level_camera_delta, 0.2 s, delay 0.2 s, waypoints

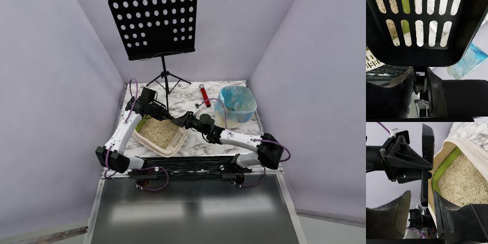R -51 699 389, -81 8 57, 37 84 40, 42. L -114 713 429, 35 85 38, 45 -51 73, 23. Camera 961, -2 88 47, 100 2 0

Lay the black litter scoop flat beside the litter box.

R524506484499498489501 L448504524501507508477
